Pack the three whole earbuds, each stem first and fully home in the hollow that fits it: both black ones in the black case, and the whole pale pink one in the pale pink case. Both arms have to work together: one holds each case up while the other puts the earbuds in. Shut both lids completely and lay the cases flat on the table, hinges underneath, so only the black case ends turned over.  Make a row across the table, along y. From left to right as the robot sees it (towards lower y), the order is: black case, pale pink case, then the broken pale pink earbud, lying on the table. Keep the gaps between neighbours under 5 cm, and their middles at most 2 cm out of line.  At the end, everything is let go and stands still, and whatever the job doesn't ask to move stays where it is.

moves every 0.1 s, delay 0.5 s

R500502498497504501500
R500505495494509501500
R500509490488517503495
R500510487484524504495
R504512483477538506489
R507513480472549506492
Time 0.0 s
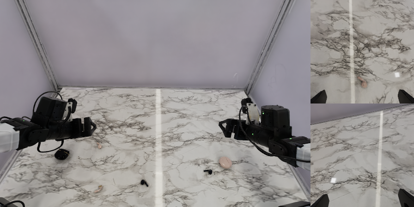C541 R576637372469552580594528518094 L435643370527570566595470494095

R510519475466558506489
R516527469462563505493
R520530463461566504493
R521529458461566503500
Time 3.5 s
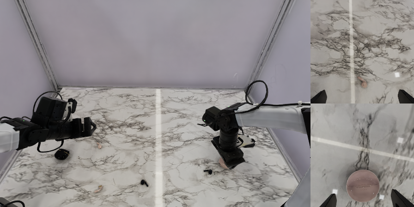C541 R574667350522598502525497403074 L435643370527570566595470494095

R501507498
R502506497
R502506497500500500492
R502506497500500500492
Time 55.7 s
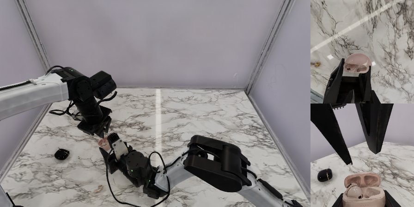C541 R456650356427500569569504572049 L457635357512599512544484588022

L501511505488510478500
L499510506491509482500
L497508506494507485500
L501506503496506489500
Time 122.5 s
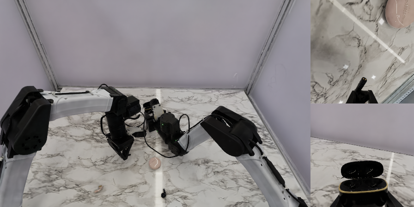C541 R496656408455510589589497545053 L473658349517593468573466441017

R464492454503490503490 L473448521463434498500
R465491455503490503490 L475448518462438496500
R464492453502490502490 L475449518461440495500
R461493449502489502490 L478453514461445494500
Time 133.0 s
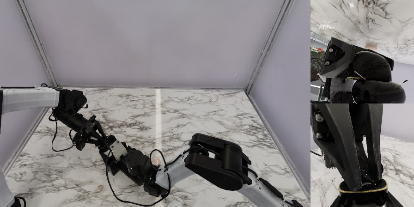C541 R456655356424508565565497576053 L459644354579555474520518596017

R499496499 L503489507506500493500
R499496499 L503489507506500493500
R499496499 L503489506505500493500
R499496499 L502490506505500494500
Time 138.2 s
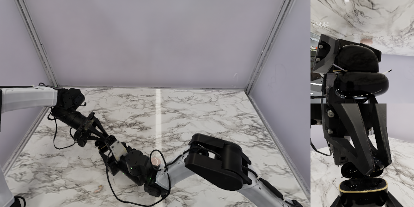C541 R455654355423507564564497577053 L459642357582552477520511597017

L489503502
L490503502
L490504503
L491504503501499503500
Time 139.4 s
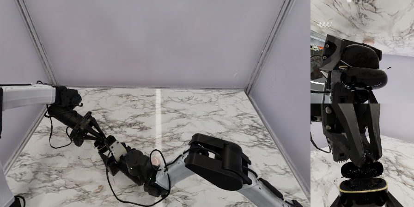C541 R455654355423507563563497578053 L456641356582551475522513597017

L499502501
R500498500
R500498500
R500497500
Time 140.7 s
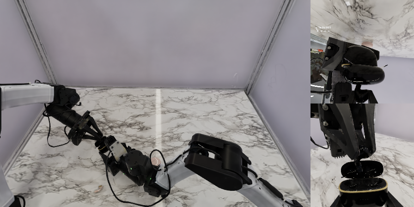C541 R455655356424508564564496577053 L454642357581554476522511597017

R499501498 L497498502499498497500
R499501498 L498498502499498498500
R500502499 L498498503499498498500
L499499503499498498500
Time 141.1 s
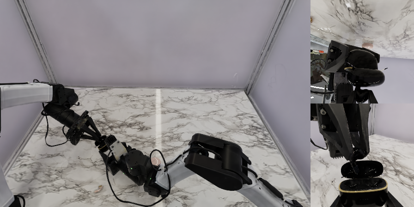C541 R455654356424507564564497576053 L452642357580555475522511597017

L499499503
R500502499 L500499503
L500499502
hold
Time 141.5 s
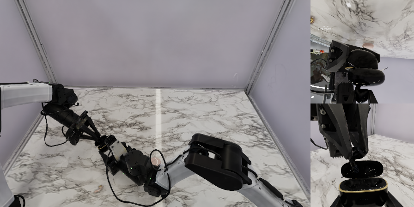C541 R455654356424507564564497577053 L452642357580555475522512597017

hold
hold
hold
hold
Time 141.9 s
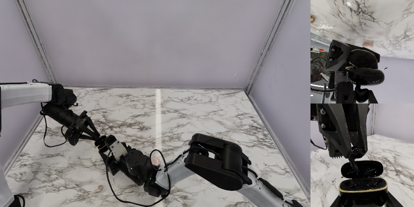C541 R455654356423507564564497577053 L451642357581554475521513597017

L501499501
L502498501
L504497500
L505495500501501500500
L507494500503502502500
L508493499505504503500
L509493498509507506500
L509492497513510509500
L509492496516513512500
L509492494518514513500
L508491493519516514500
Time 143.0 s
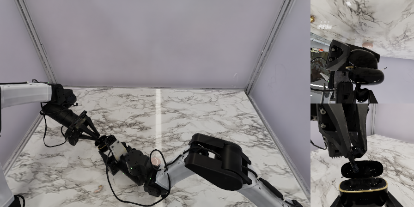C541 R455654356424507564564497577053 L451642357580554475521513597017

L507491492519516514500
L507490492520516514500
L507490492520516514500
L506490492519516514500
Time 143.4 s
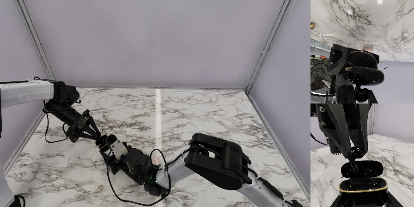C541 R456654357424507565565497576053 L452642358573564475527507596017

L506490493518516513500
L506490493517515512500
L506489492516514511500
R499501499 L506488492514512509500
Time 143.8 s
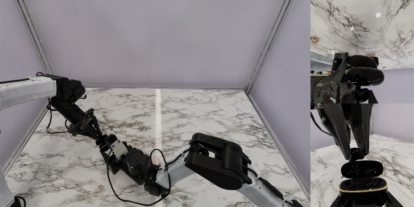C541 R456654357424506565565497576053 L453642358561576478537497593017

L506488493512511507500
L506488494509509504500
L506488494507507502500
L506487494506506501500
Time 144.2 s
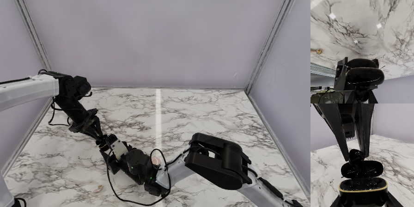C541 R456654357424506565565497576053 L453642357550585482548491587017

L506487494506506500500
L506488494505506500500
L506488494505505500500
L505490495503503499500
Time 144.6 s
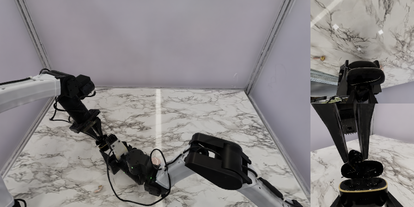C541 R456654357424506565565497576053 L453642357544588484553489584017

R499503499 L504493497
R499503499 L503497498
L502501497
R501499502 L501505495496500499500
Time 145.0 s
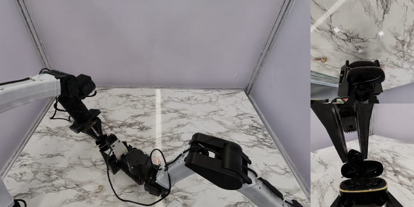C541 R456653357424506565565497576053 L453641357541590486556487582017

R501497503 L501506495496500500500
R501497503 L501506495496500500500
R501497503 L501505495496500500500
R501497503 L501505495496500500500
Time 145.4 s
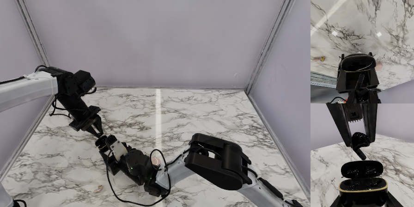C541 R455655356423508564564496577053 L454638357542590490557483580017

R501497502 L501505496496500500500
R500497501 L500505496497500500500
R500497501 L500505497
R500497501 L499504498
R500497501 L499503498
R500497500 L499502499
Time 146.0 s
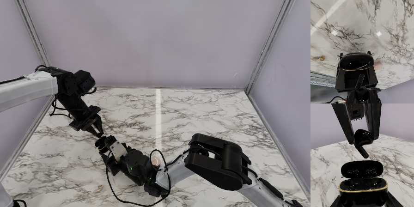C541 R455655355423508564564496577053 L455638357543590489557483580017

R500498500
R500498500
hold
hold
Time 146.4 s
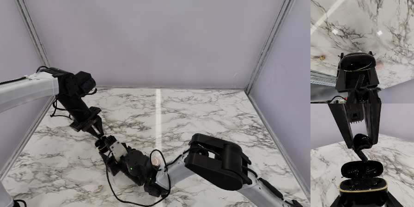C541 R455655355423508564564496577053 L455639356543589487557484581017

hold
hold
L500501500
L500501500
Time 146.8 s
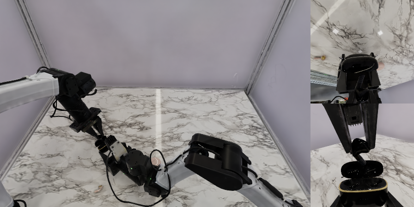C541 R455654355423507564564497577053 L454639356543589487557484581017

L500503499
L501504499
L500505500
L500504503
L499503505
L498503507
L497504507
L497504507
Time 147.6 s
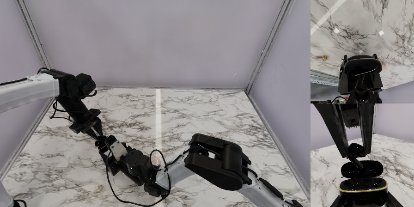C541 R455654355423507564564497577053 L454641355542590485557486581017

L497503507
L497502507
L497501507
L497501506
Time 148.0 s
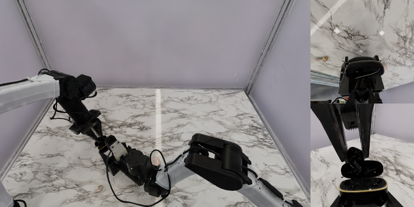C541 R455654355423507564564497577053 L454641355542590485558486581017

L498500506
L498500506
L498500506
L498500505
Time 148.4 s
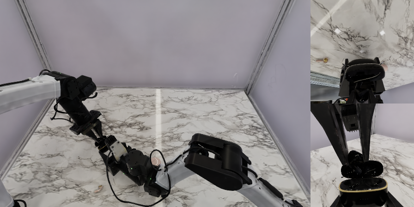C541 R455654355423507564564497577053 L454642355542590485558486580017

L498500505
L498500505
L499500505
L499500505
L499500504
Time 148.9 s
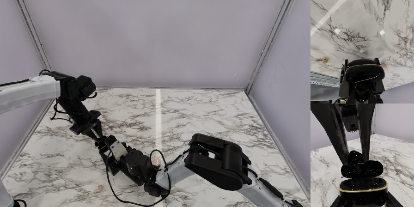C541 R455654356423507564564497577053 L454642355542589485558486580017

L499500504
L500500503
L501500502
L501499501
L501499501
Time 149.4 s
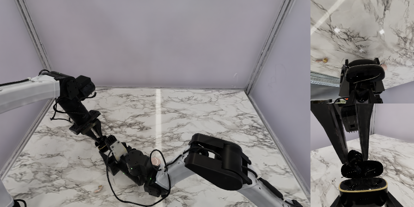C541 R456654356424507564564497577053 L453642356543589485558486580017

hold
hold
hold
hold
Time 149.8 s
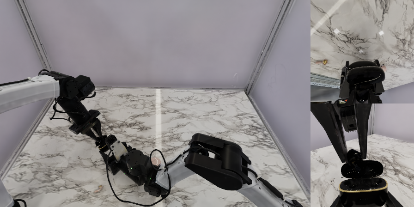C541 R456654356424507565565497576053 L453642356542589486557485580017

L501498500
L500498500
L500497501
L498497502
L497498503
L496498504
L495499505
L495498505
L495498505
L495497504
L495497504
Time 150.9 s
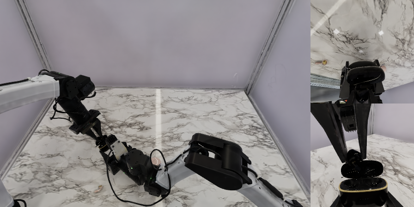C541 R456654356424507565565497576053 L453643356542589486558485580017

L495497504
L495497504
L496497504
L496498504
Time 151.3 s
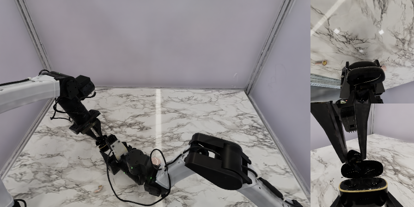C541 R456654357424507565565497576053 L453643357543589486559485580017

L496498504
L496499504
L496500504
L497500504
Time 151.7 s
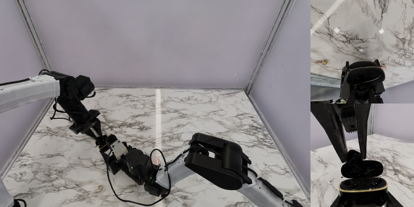C541 R456654356424507565565497576053 L453642357544589484558485580017

L497500503
L498501503
L498501503
L498501503
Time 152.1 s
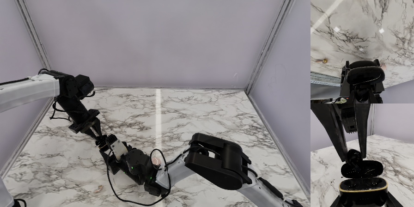C541 R456654356424506564564497576053 L453642357544588484558485580017

L499501502
L499501502
L499501502
hold
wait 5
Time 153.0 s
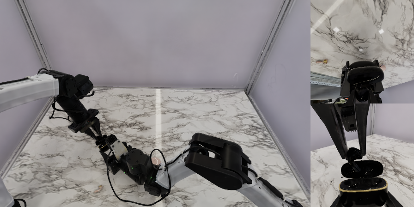C541 R456654356424507564564497576053 L452642357544589485558485580017

hold
hold
hold
hold
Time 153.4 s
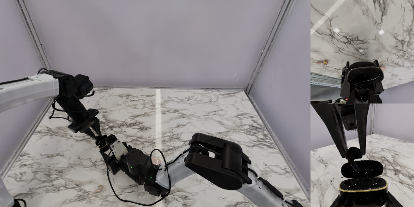C541 R456655356424507564564497576053 L452642357543589485558485580017

L502499499
L502499499
L504497498
L506496497499499500500
L507495496498497499500
L508493496497496499500
L509490497495491498500
L510488499492488498500
L511485500490484497500
L512483502488481496500
R499503498 L512485502487480495500
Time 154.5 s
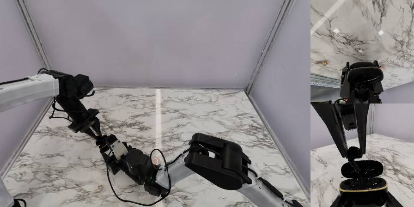C541 R456655357424507565565496576053 L452642358543589486557486581017

R498505497499499497490 L512486502486480494500
R498505497499498497490 L512487502486481492500
R498503497 L512489498484482492500
R501498502 L514494486481487492500
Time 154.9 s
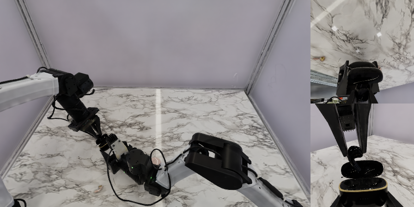C541 R456653357425505566565497576053 L452640359543589487547490588017

R504496508500503502490 L517497479480491492500
R505495509500504502490 L518498477481495492500
R504495508500503502490 L517498476483498492500
R503495507501503502490 L517498475484499492500
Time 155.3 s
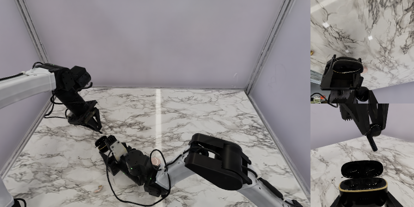C541 R455655354422509562562496578053 L451636366546589496529489595018

R503495506500503502490 L517498474484500492500
R503495506500503502490 L517498474484501492500
R502496505 L516498475485501492500
R502496504 L513497477487502492500
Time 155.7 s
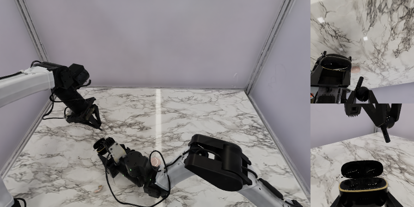C541 R454656354422509562562496579053 L451636367546589497521492597018

R501496503 L511495480490502493500
R500496502 L510495484493502494500
R500497501 L508496489495502496500
R499498500 L505497493498501497500
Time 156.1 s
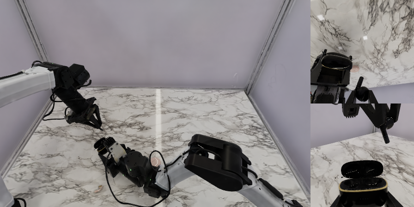C541 R455656354423509563563496577053 L452637366547588494519496598018

L502499497
hold
hold
L499501501
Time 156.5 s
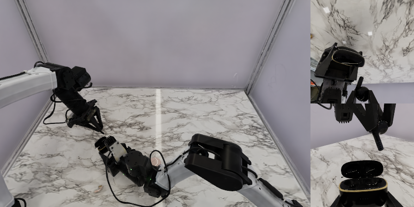C541 R455655355424508564564496577053 L454636362551585487520503598018

L499501501
hold
hold
hold
